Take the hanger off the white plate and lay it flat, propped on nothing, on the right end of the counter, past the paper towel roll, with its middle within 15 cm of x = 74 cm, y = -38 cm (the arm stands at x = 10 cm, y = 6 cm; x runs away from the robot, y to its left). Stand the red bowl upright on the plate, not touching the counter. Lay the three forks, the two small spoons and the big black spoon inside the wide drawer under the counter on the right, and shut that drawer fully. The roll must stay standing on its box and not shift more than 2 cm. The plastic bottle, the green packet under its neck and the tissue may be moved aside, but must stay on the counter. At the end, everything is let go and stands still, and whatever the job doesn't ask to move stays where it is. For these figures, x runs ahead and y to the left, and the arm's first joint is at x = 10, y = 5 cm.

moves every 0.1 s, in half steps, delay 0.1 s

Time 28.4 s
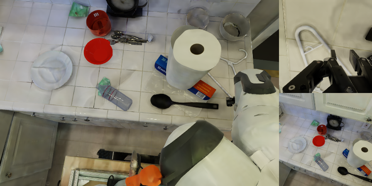C575 R607709293498594534400502491030e531573229

R459490420
R460488418501504498500
R457490410
R463488426501504498500
R462488424502504496500
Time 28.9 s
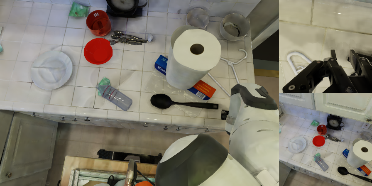C575 R602710280500594533400502494030e529568224

R462490424502504496500
R458492413502504496500
R466490430
R467492428503504497500
R466494425503504497500
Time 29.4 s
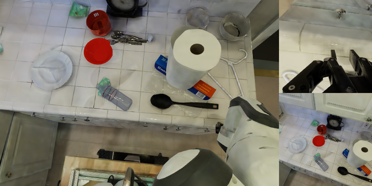C575 R595712265502594533400504497030e526564218

R463498417503504497500
R469496431
R477516444505502498500
R486536454509502500500
R489556456511502500500
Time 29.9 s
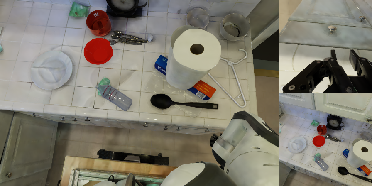C575 R590715252504593535400504500030e527563215

R501574474510500502500
R511582494509500504500
R521576516511498505500
R527568528511498505500
R527552528511498505500
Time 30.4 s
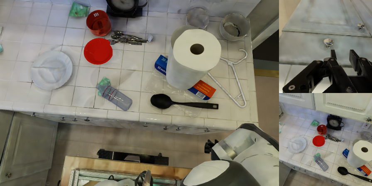C575 R588727248502593538400502501030e534568215

R528540526512498503500
R525530522510498502500
R524524520510500502500
R522520519510500502500
R520518518511500500500
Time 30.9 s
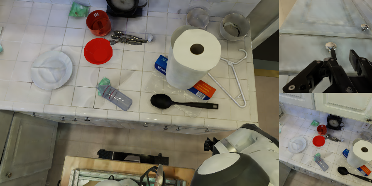C575 R590734250500592540400500500030e541575217

R519518517509498500500
R519518517508498501500
R517514516508498501500
R516510514508500501500
R515506511506500501500
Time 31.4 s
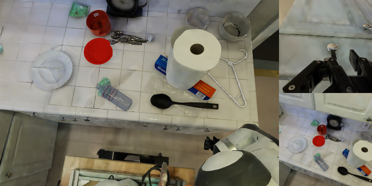C575 R591738252499591541400499500030e543578217

R513502510506500501500
R513498510507500499500
R511498509507500499500
R512498508506500501500
R510498507
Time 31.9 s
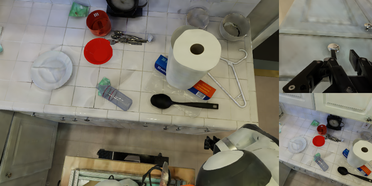C575 R592738252499591542400499500030e544578217

R507500503
hold
hold
hold
hold
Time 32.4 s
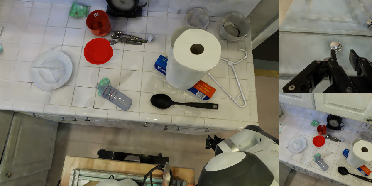C575 R593738253499590544400499500030e545579217

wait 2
R499512506500498500525
R502524514500498500525
R504536521500498500522
R503544528500500500512
R502550529
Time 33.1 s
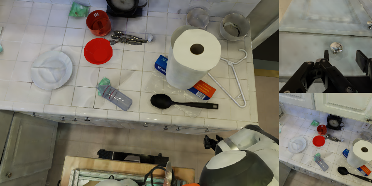C575 R593741255498589545400499498055e547582218

R503552532
R505550528
R506544525
R506538520495504496500
R507526514495504496500
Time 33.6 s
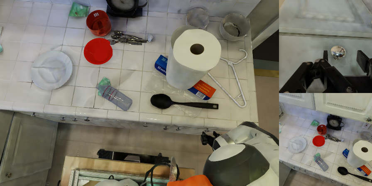C575 R593749259497589546400498498055e550588220

R507522510495504496500
R506520507495504496500
R506520507495504496500
R503522508493502497500
R503524508493502497500
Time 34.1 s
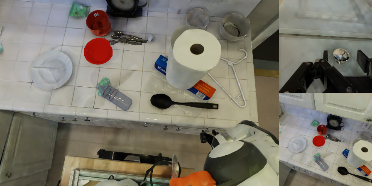C575 R593752261497588547400498498055e552591221

R501520507493502497500
R500516504495504498500
R502510501495504498500
R503506499495504498500
R503504499495504496500
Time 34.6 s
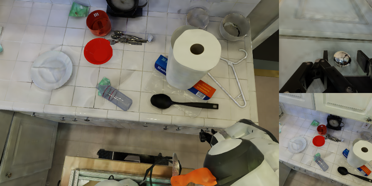C575 R593754262497589546400498498055e552594223

R503502499495504496500
R500502500495502498500
hold
hold
hold
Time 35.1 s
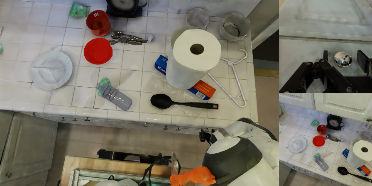C575 R593754262499590544400499498055e552594223

hold
hold
R503500499500502500460
R501500498500502500460
R501500498502502501460
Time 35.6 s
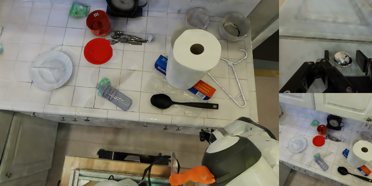C575 R593754262499590544400500499041e552594224

R501500498502502501460
R498500499502500501468
R498500499502500501468
R498500499502500501468
hold
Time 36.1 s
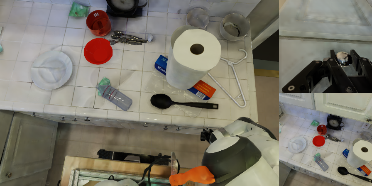C575 R594754262499590544400500499032e552594224

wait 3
R497500472493500501490
R495500447486500502490
R491502417479500504490
R489502388470498504490
R488502385471498502490
R488500374471498502490
R487500367471498502490
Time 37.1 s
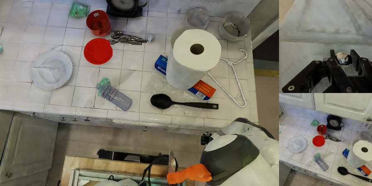C575 R593755252498594535400498499032e551592224

R489500383475498502490
R489500379478498501490
R489500377480498500490
R490500390482498501490
R488498385485498500490
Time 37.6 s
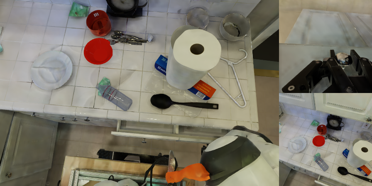C575 R591755237497597526400497500032e550590223

R489498379487498499490
R490498390491496500490
R490498390491496500490
R490498395493496501490
R491496404494496499490
